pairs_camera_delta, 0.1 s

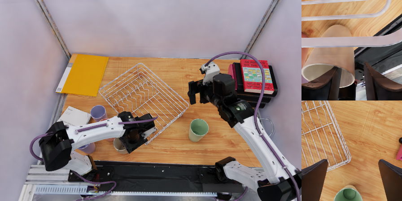R 209 -43 833, -28 -45 85, 94 -29 16, 84. L -106 221 897, 0 48 88, 60 70 -38, 33. Camera 974, -1 -52 -86

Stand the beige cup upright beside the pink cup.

R: position x=+0 y=+0 z=+0 grip=+1 | L: position x=-1 y=-19 z=-33 rotation rx=+3.4 ry=+4.8 rz=-2.4 grip=+1
